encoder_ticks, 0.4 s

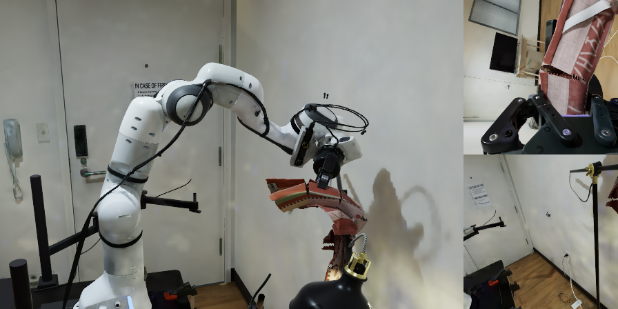R joints -4 19 4 -94 -56 67 19, 482 -232 447, -56 -75 -34, -5 44 -90, 55. Camera -24 -1216 850, 26 93 -26, 96 -27 0
2005,2262,2097,973,1411,2812,2260,55

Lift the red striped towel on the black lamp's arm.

2029,2371,2098,1121,1275,2766,1958,15
